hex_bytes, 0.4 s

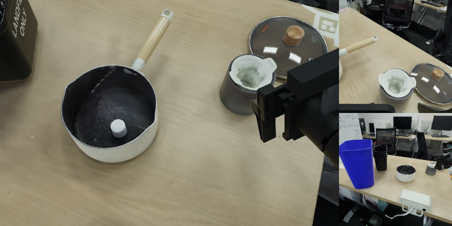R 175 447 258, -33 37 87, 91 -12 40, 74. Camera 559, 1 89 46, 100 -1 0

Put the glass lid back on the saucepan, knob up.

883A8C91E8596D7872000
